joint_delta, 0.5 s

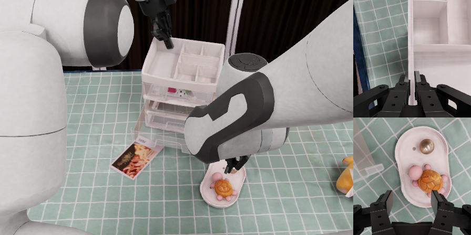R joints -3 -10 36 -160 17 155 3, 343 -52 112, 6 6 -100, -51 -85 -8, 50. L joints -7 34 0 -80 -21 111 56, 697 90 226, -7 -34 -94, -98 18 1, 5. Camera -159 37 795, 69 2 -72, 4 -100 1

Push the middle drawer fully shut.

R520568510568446514451499 L500500500500500500500495
